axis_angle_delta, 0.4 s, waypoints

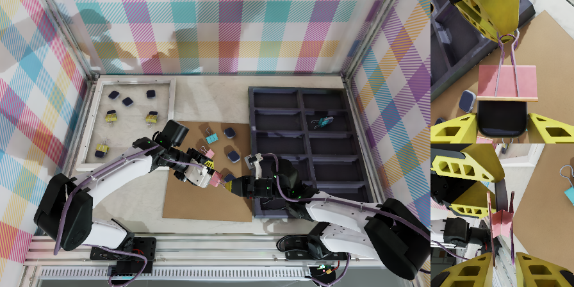R 164 -30 138, 18 93 -31, 35 -35 -87, 16. L 208 41 140, -2 -70 -71, -75 48 -45, 38. Camera -167 10 960, 51 0 -86, 0 -100 -1

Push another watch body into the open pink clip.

right position: 0.0 0.0 -0.1; rotation: -0.30 0.22 -0.93 0.6; gripper: 5.4
left position: -0.1 0.0 0.0; rotation: -0.77 0.57 -0.29 0.7; gripper: 2.6
